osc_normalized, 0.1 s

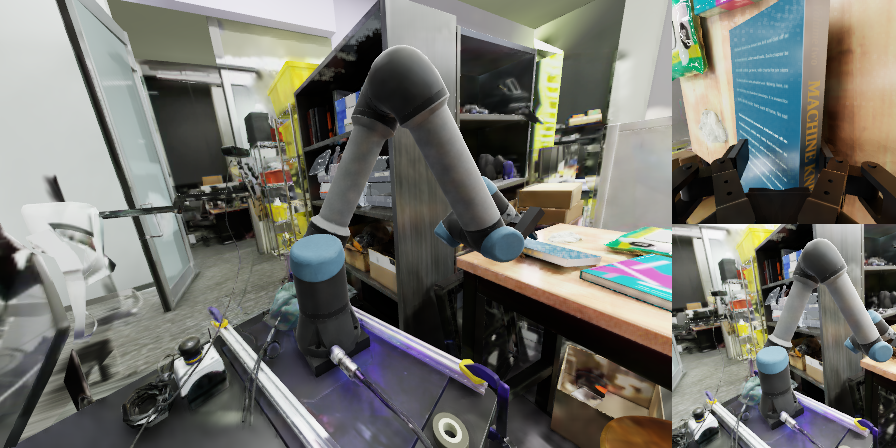R 637 -129 22, 68 -17 -71, -69 17 -70, 58. Camera -163 -421 322, 45 86 -24, 87 -49 -12

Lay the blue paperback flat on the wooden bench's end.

[-0.036, 0.010, -0.002, 0.009, 0.046, 0.000, -0.79]
